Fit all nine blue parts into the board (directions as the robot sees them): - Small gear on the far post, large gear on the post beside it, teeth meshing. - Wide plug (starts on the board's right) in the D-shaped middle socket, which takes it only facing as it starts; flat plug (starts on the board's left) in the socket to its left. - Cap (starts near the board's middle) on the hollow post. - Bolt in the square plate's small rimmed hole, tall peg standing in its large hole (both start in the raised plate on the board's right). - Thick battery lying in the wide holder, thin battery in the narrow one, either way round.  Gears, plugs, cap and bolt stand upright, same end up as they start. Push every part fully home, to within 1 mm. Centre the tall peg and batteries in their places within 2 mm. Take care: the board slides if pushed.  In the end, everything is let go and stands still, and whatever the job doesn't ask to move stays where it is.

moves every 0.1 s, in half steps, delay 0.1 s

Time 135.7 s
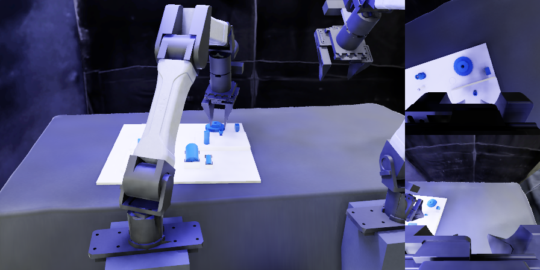C522 R587557493491571570599501512074 L512595505506596527596503471038

L508474501499508494500
L508474501501508494500
L506478499500508496500
L503486494
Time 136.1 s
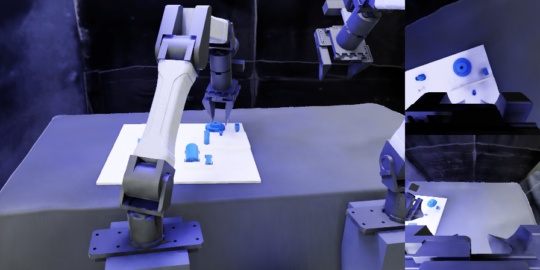C522 R587557493491571570599501512074 L512593505508596527595501469038

L500488498
L500490500
L500490502
L500492502
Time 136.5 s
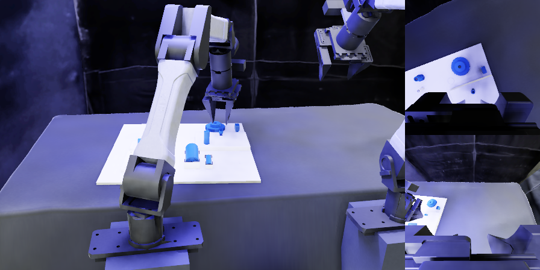C522 R587557493491571570599501512074 L513593504509596525594500466038

L500492504
L500492502
L500492502
L500492502
L500492502
L500494502
L500494502
L500494502
L500494502
L500494502
L501506506502498498490
L503520508502498498490
L503520508
L505530511
